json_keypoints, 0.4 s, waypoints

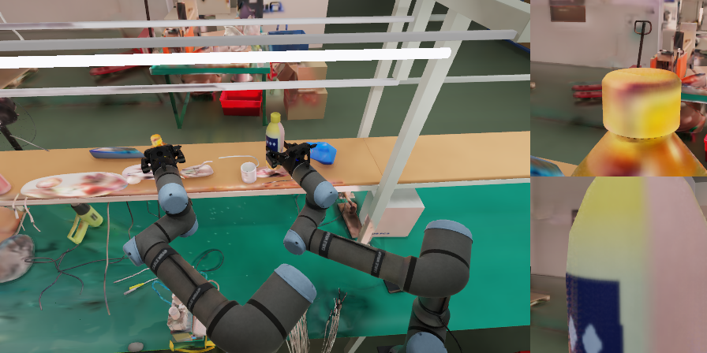R 630 144 614, 89 45 -1, 45 -89 0, 67. L 591 560 636, 93 34 -17, 34 -94 0, 69. Camera -226 238 1286, 71 -5 -70, -7 -100 0
{"right": {"points": [523.3, 89.5, 614.6, 610.7, 182.6, 613.8, 650.1, 104.6, 613.8]}, "left": {"points": [479.9, 519.9, 656.2, 606.1, 518.9, 635.6, 575.7, 602.1, 635.5]}}

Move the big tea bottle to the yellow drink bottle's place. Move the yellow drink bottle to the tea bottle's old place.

{"right": {"points": [496.2, 213.9, 640.4, 558.1, 319.5, 640.8, 594.1, 287.4, 640.6]}, "left": {"points": [445.0, 634.6, 675.3, 562.2, 663.1, 654.5, 541.2, 707.4, 654.4]}}
